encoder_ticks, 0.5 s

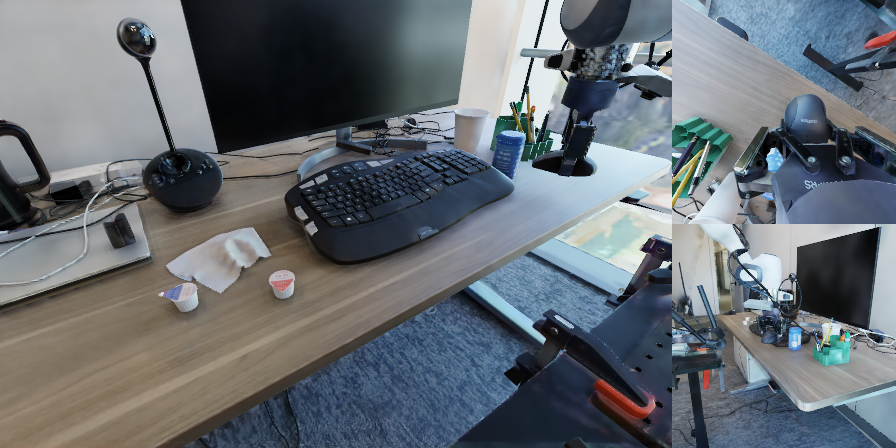R joints -12 36 -10 -112 9 147 -61, 568 -229 62, 0 -1 -100, -54 84 0, 67. Camera 251 451 327, 75 -39 -53, -49 -87 -4
1912,2457,1934,773,2155,3725,1359,67

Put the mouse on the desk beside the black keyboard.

1930,2394,2000,649,2091,3794,1199,27
